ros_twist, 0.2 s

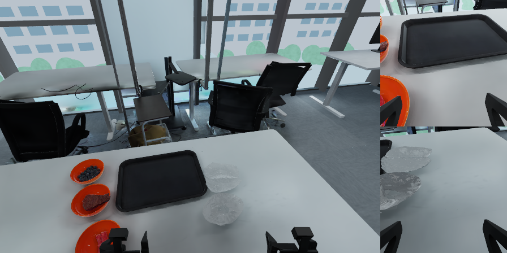R 441 -235 138, 92 1 -38, 0 -100 -3, 89. L 440 248 137, 93 1 -37, 1 -100 1, 89. Base. Camera 154 58 774, 81 0 -58, 0 -100 0

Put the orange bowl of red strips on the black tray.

right_twist: {linear: {x: 0.000, y: 0.000, z: 0.000}, angular: {x: 0.00, y: 0.00, z: 0.00}}
right_gripper: {position: 0.089}
left_twist: {linear: {x: 0.000, y: 0.000, z: 0.000}, angular: {x: 0.00, y: 0.00, z: 0.00}}
left_gripper: {position: 0.089}
cmd_vel: {linear: {x: 0.049, y: -0.011}, angular: {z: -0.03}}
